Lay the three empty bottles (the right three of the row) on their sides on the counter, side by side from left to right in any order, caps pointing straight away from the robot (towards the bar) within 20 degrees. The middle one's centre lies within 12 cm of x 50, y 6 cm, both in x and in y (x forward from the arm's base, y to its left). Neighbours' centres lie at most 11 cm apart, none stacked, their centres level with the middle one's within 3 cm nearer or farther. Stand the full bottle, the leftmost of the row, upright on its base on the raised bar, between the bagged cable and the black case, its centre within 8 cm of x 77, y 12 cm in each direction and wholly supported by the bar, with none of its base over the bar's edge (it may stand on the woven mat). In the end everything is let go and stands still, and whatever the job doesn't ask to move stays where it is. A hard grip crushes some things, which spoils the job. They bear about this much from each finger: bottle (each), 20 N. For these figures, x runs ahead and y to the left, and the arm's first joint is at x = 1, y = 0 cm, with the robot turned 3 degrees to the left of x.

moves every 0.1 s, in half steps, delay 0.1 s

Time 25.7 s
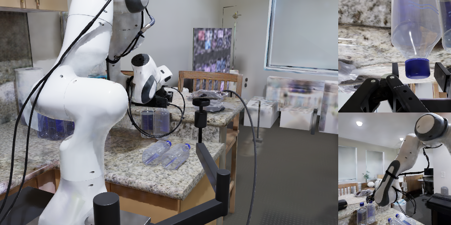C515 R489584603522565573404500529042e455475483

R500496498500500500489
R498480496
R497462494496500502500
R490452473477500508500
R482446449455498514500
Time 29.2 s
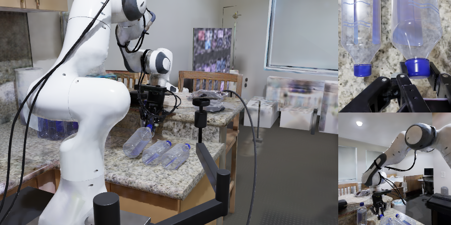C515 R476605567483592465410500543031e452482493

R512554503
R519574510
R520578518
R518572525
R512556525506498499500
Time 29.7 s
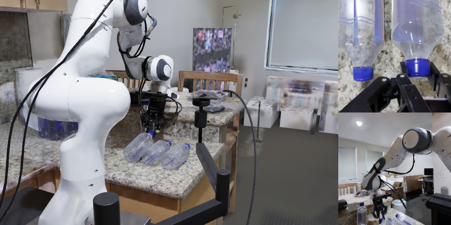C515 R477614566484591463410502544031e453486496

R508542523508498501500
R506526522508498501500
R506516518508498501500
R504512518508498501500
R503510516508498501500
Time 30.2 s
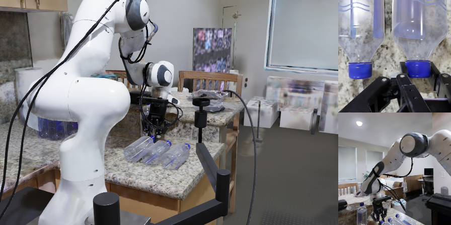C515 R478618567484591463410502544031e454489499

R503512514508498501525
R503512514508498501525
R501494510510498501521
R501476506512498499512
R496436502529494491500
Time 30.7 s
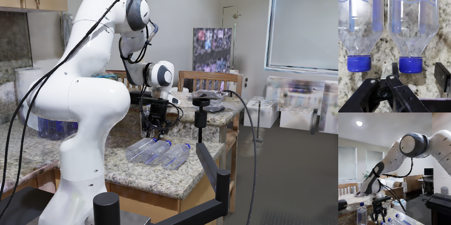C515 R479619570485593466410501543056e453487496

R492400499545490482500
R483368487558484477500
R476350476562478475500
R467346469566474476500
R463352465568472476500
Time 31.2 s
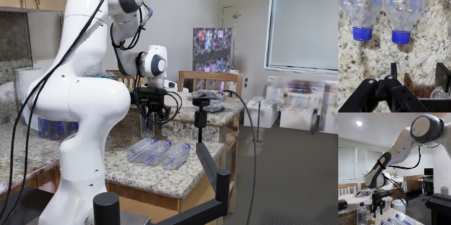C515 R480599578500600500407500536056e450474481

R460360473568474478500
R454368482569478480500
R447384509571480482500
R444400531571482482500
R449440557569484484500
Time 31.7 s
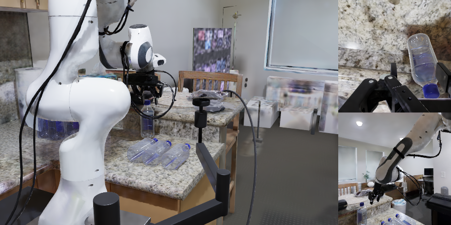C515 R474574584511588547403500523056e446463460

R458474576565488484500
R472504569551492490500
R485524559538496493500
R495524537522498496500
R500514522512500497500
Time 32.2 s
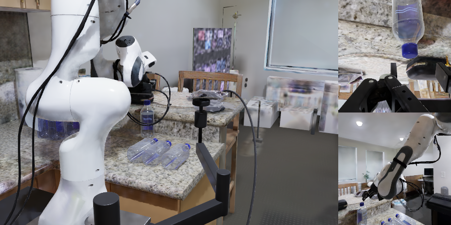C515 R469572595513567573402500518056e445465466

R499502514506500499500
R497492508
R496492504
R496494502
R496498500
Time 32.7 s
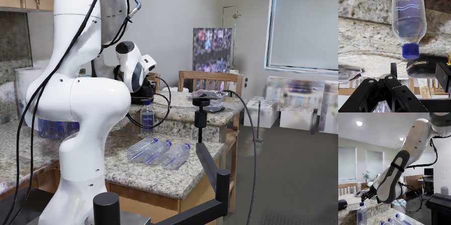C515 R469572597514565575402500518056e445467470

R496498498
hold
hold
hold
R502500496
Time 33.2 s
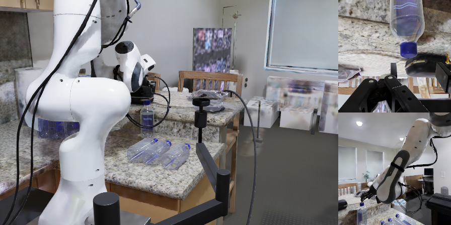C515 R468572597513565575402500517056e445467470

R504500496
R502500496
hold
hold
hold
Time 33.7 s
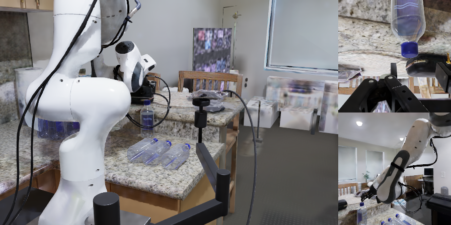C515 R468572597513565575402500518056e445467471

R503514512
R506526526
R512544547
R516560571
R517560577
R518556575
R515542561
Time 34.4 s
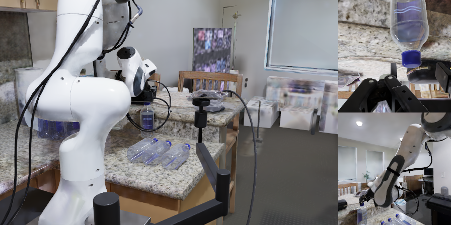C515 R470579603514565574402500518056e446471478

R512528549
R507516536
R504508526
R504504520
R503504516
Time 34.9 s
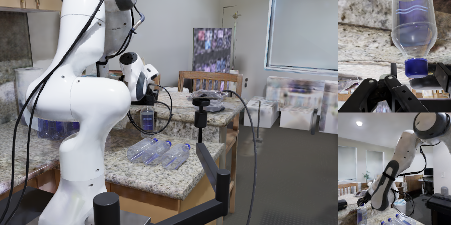C515 R471583607514565575402500518056e447475484

R503504516
R503504514
R501504510500500500475
R501504506500500500475
R498502502500500500479
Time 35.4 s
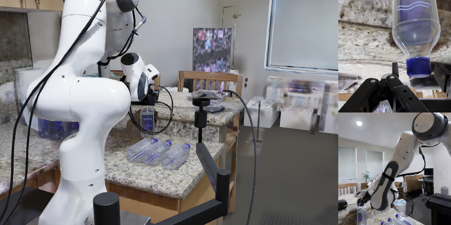C515 R471583609514565575402500518042e447476485

R498500500500500500488
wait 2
R499484494
R497470492
R492428483
R488388473
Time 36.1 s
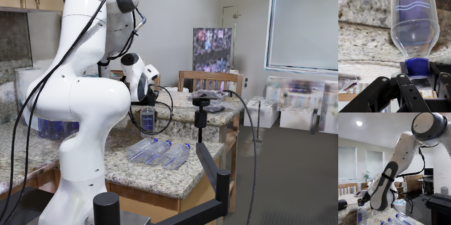C515 R471583610514565575402500518031e447474483

R485348467
R484324459498498500500
R486316457
R490318457
R517346485496500498500
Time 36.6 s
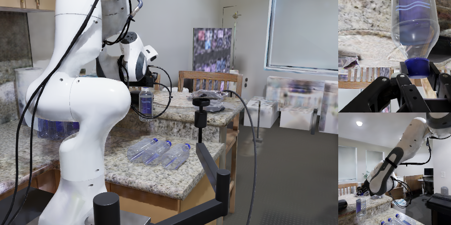C515 R470556609513564576402499518031e446467471

R539372513496504498500
R571420552498506496500
R592458585498508496500
R597498602498508498500
R594524612498508498500
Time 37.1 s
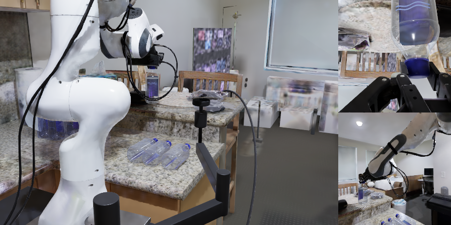C515 R481542615518564575403499524031e447466466

R571530598
R551524582
R525506554
R509486535
R500474520
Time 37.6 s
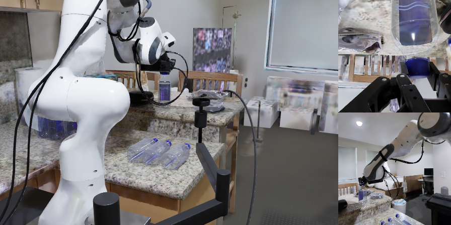C515 R492551627520565573404500527031e451472480

R497470512
R497472506
R496474504
R498480502
R498486498
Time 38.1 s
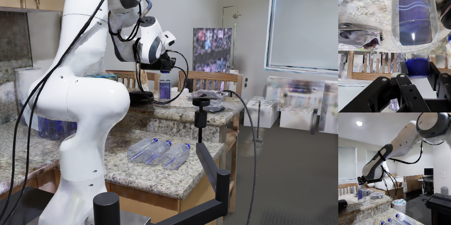C515 R492548629520564574403500526031e451473481

R498492496
R497496494
R497498494
R497500494
R497502494
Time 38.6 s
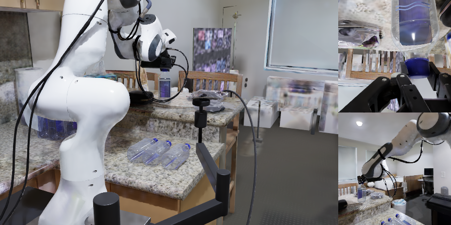C515 R492546629519565574403500525031e451473480

R498502496
R500502496
R500502496
R500502496
R500502496
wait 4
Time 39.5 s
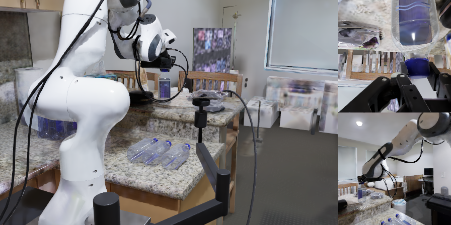C515 R491547629519565574403500525031e451472480

hold
R500508500
R500516500
R500528502
R500536504
R503534506
R505532512
R507524513506502497500
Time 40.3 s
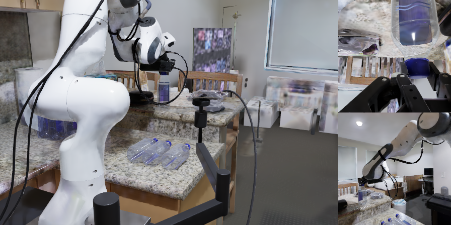C515 R490552627519567572403500525031e451473480

R507518515506502497500
R505512516506502497500
R505508516506502497500
R505504516506502497500
R505504516506502497500
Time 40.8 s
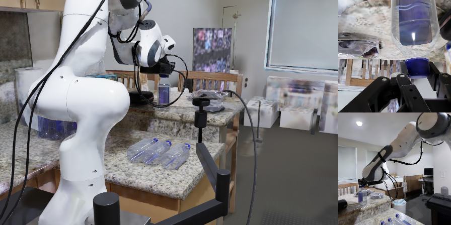C515 R491554627519567572403500525031e451473481

R505504516506502497530
R505504514506502497530
R503498506504500500528
R499504494500500500519
R493488470498500502510
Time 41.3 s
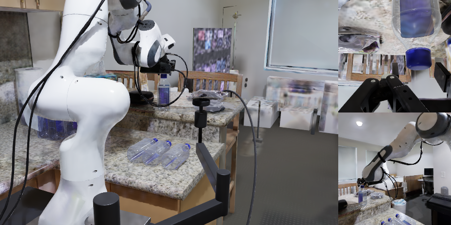C515 R491551628520564574403500526061e450473480

R486472449
R479454423
R474444402
R474454404494500503500
R475472414492500503500
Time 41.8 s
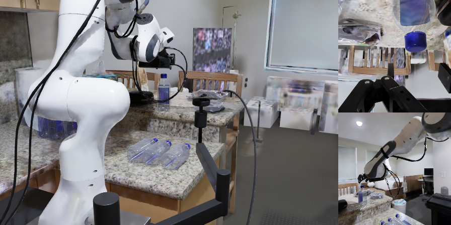C515 R490541621521561577403500526062e449469474

R480496433490500503500
R486514453488500503500
R489524467488500503500
R492526475488500503500
R492526479488500503500
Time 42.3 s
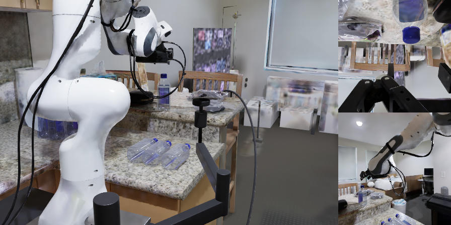C515 R488538615521561577403500526062e447465466

R492522479488500503500
R494516482492500503500
R497508486
R497502492
hold
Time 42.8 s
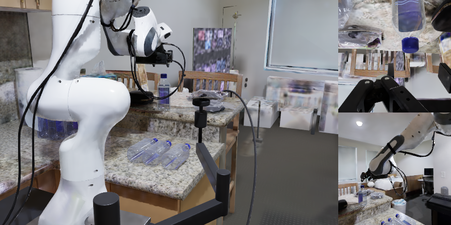C515 R487540613520564574403500526062e447465465

hold
hold
hold
hold
hold
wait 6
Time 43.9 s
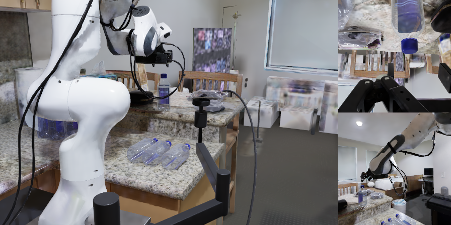C515 R487540613520565574403500526062e447465464

hold
hold
hold
hold
hold
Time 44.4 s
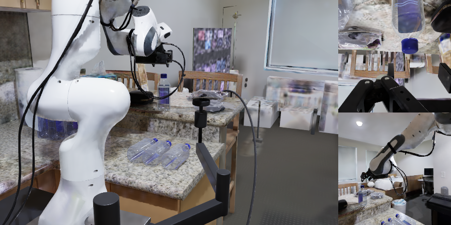C515 R487540613520565574403500526062e447465464

hold
hold
hold
hold
hold
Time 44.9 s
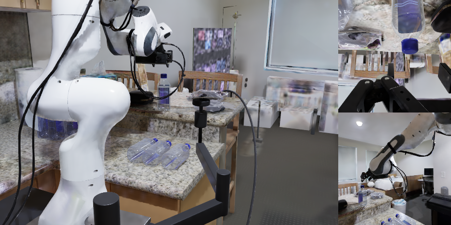C515 R487540613520565574403500526062e447465464

done
